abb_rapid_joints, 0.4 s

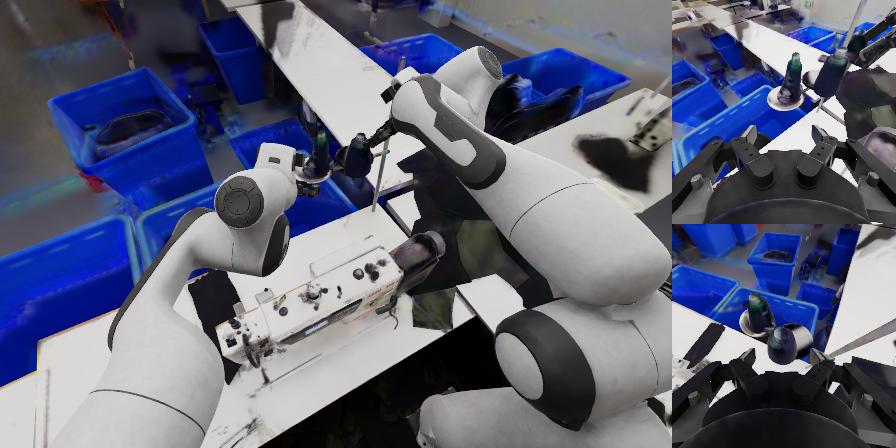R joints -26 -1 10 -100 30 128 -98, 667 -388 527, 58 25 -77, 41 -91 1, 85. L joints 7 7 -41 -105 9 159 -45, 632 -127 498, 63 -41 -66, -60 -80 -7, 85. Camera 149 0 1004, 52 -27 -81, -46 -89 0
T_ROB_R: MoveAbsJ [-26.3,-0.9,10.4,-99.9,30.1,127.7,-97.6], vmax, fine, tool0;
T_ROB_R: g_MoveTo 84.9;
T_ROB_L: MoveAbsJ [7.3,7.0,-41.0,-105.1,9.4,158.9,-45.0], vmax, fine, tool0;
T_ROB_L: g_MoveTo 84.9;

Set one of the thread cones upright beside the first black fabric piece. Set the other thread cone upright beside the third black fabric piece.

T_ROB_R: MoveAbsJ [-25.9,-1.2,9.9,-99.6,31.1,126.7,-97.5], vmax, fine, tool0;
T_ROB_R: g_MoveTo 85.0;
T_ROB_L: MoveAbsJ [-7.3,23.2,-31.0,-85.7,27.2,161.7,-62.4], vmax, fine, tool0;
T_ROB_L: g_MoveTo 84.6;
